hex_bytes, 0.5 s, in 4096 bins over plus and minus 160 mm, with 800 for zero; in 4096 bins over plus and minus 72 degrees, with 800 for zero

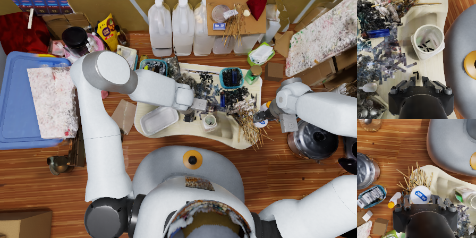R 350 960 225, 0 100 0, -99 0 -11, 56. L 69 1107 271, 20 98 -4, -20 0 -98, 18. Camera 1128, 0 97 24, 100 0 0

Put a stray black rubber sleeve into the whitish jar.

800800800800800800D947FB7F382E7FF800801D60
